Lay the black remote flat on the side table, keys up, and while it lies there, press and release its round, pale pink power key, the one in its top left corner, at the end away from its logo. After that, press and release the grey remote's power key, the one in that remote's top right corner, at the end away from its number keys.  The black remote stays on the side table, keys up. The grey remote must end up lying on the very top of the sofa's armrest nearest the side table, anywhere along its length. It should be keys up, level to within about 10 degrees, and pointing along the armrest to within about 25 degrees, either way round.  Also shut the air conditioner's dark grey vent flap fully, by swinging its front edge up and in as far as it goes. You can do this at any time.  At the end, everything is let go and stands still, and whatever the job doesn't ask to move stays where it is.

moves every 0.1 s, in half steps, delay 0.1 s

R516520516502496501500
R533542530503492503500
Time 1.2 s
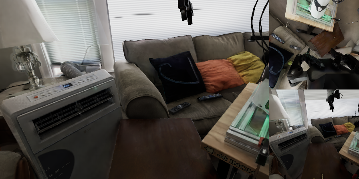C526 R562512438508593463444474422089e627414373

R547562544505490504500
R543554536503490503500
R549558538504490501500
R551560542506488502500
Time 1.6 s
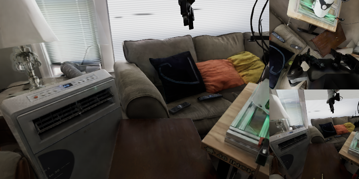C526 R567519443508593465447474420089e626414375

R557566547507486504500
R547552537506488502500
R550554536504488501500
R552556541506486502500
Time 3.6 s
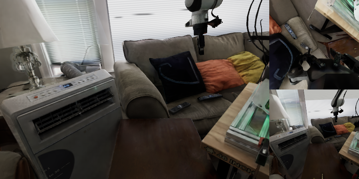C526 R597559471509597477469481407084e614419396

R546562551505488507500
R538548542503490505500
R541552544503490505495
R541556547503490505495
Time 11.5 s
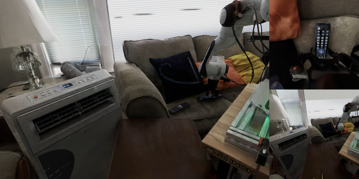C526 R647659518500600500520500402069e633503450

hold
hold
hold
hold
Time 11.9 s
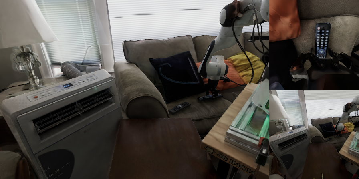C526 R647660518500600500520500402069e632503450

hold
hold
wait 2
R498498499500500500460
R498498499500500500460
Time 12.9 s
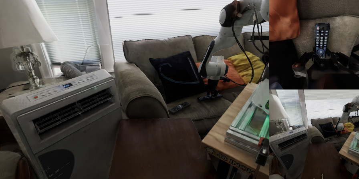C526 R647660518501600500520500402050e632503450

R501498498500500500460
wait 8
R498468499
R498438499
R497396497500502500490
R495360496
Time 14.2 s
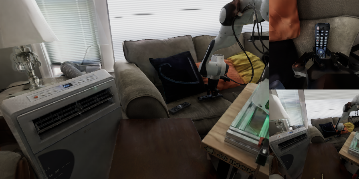C526 R647656518501600500520500402050e632498450

R492332491500506500490
R488320483499508502490
R485316474497508500490
R486364470496506502490
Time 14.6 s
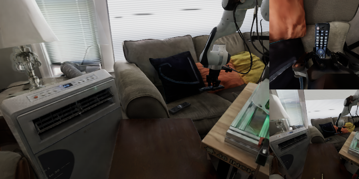C526 R647637521501600501517501402050e631483449

R487366469496506502490
R484362469497506500490
R483348470497508500490
R471334466497508500490
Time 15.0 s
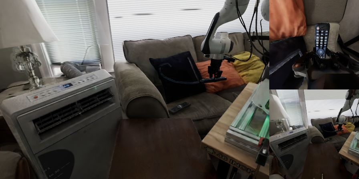C526 R646618518501600500514500401050e630465445

R459326458499508502490
R441336443499508502490
R428348427500510500490
R423382421500508500490
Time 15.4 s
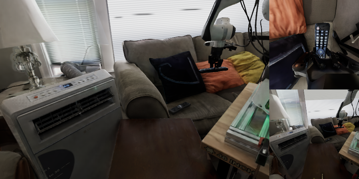C526 R640596514500600500510500400050e626448435

R423410421500508500490
R428430424500506500490
R451450446
R451460452503504500490
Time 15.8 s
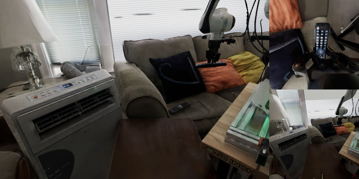C526 R627584501500600498505498400050e620435424

R446466455503504500490
R436468452506504499490
R447470467506504499490
R444472467508504499490
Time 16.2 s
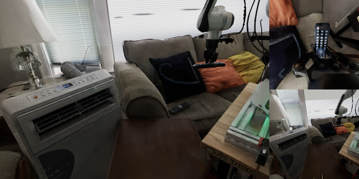C526 R619582492500600496503496400050e617430418

R443476466508504499490
R437478461510504500490
R448478472510502500490
R443478471510502500490
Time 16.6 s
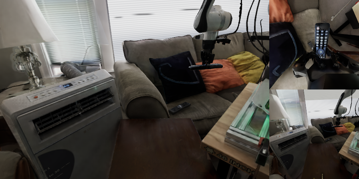C526 R611582485501600495501495400050e615428414

R440478469510504500490
R431478464510504500490
R441478474509502502490
R438478472509502502490
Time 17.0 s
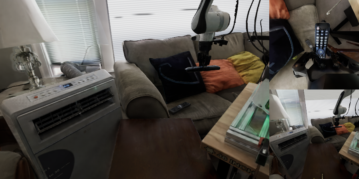C526 R602582476501600495499495400050e612426410

R435478472509504502490
R427480466509504502490
R437480476510502503490
R434480474510502503490
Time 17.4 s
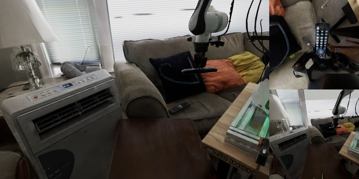C526 R593582468502600495497495400050e610424406

R431478471510504503490
R423478465510504503490
R434478476509504505490
R431478474509504505490
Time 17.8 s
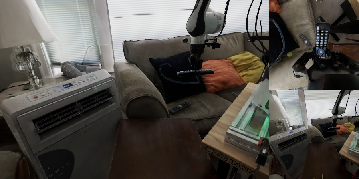C526 R584582460502600496495496400050e607423403

R429480473509504505490
R422480466509504505490
R431480477509502505490
R428480474509502505490
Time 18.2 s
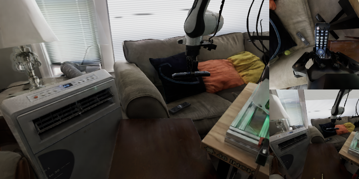C526 R577582454502600496493496400050e605422400

R425480472509504505490
R417480465509504505490
R428480474508502506490
R425480472508502506490
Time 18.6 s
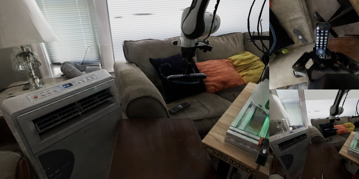C526 R567582445503600496491497400050e603422397

R423482470508504506490
R414482463508504506490
R426482473508504506490
R423482470508504506490
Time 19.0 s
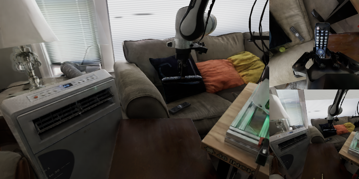C526 R558582437503600497489497401050e600422394

R419482469506504505490
R410484462505504507490
R421484473505502507490
R416484472505502507490
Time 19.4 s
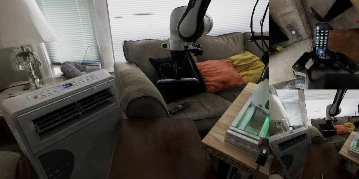C526 R551582431503600497487498401050e598422392

R413486470505504507490
R403488464505504507490
R416490472503504505490
R413492470
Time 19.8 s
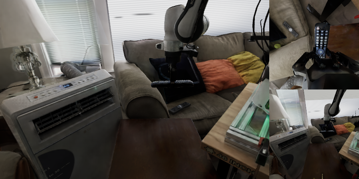C526 R541581422501600499485499401050e595422389

R410496467503504503490
R404496459
R416498467
R413500464502504501490
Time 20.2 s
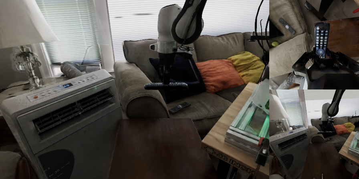C526 R532581415501600500484500401050e592423387

R411504463
R404506457500504500490
R414504465
R416520467499504502490
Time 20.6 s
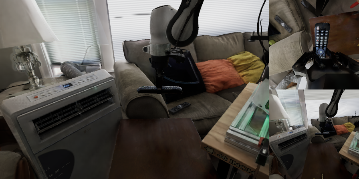C526 R524582408501600500482500402050e588425385

R417536468500506503490
R414550463500506503490
R423544470
R428558477502504504490
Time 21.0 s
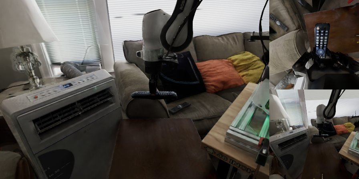C526 R517587401502600499479499402050e581429384

R432572485502504504490
R435586488502504504490
R440572494502504507490
R443580497502504507490
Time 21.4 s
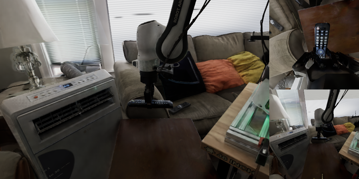C526 R513596397503600499477499403050e572436384

R446584499502504507490
R446590499502504507490
R449576502503502505490
R453572503503502505490
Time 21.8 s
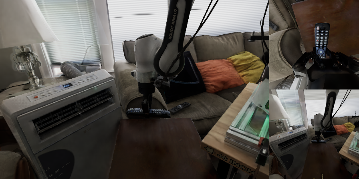C526 R511606396503600498475499403050e565443385

R455564504502502507490
R456556506502502507490
R461548507502502507490
R462542505502502507490
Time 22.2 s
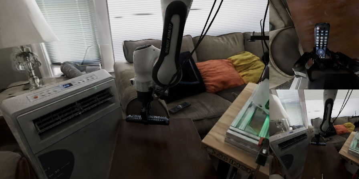C526 R510615396503600499474500403050e559450385

R464534506502500507490
R465530505502500507490
R465526505502500507490
R465526505502500507490
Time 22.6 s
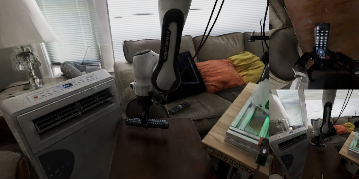C526 R509620395503600499474500403050e557455386

R466526506502502507490
R468520504502502507490
R469516506502502507490
R469510506502500507490
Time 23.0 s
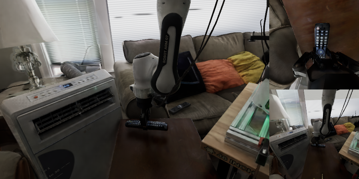C526 R509622395503600499474500403050e556457386

R469506506502500507490
R469504506502500507490
R471504504502500507490
R476506504
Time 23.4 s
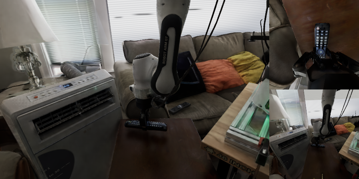C526 R507622396501600499474500403050e555458386

R485506503
R493504502
hold
hold
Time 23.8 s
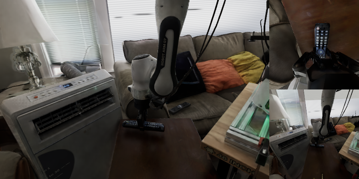C526 R505623396500600500474500403050e554459386

hold
hold
hold
hold
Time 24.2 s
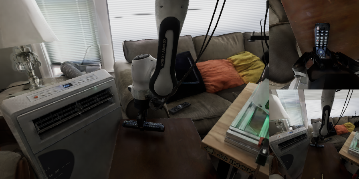C526 R505624396500600500474500404050e554459386

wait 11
R501504498
R504510498
R504512498500498497490
R504518498
R503522497
R503524500
R503526500
R499528502
R496528502
R493528502
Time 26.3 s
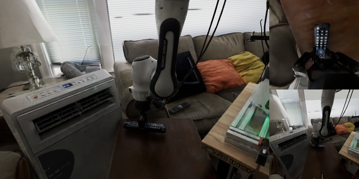C526 R506625396501600500474500404050e554460386

R492530504
R492530504
R490532502
R490532502
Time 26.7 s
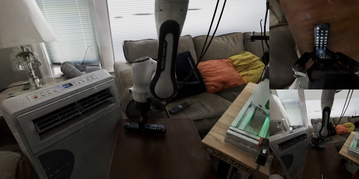C526 R506626395501600499474500404050e553461386

R490532502
R490528502
R492526504
R492526504
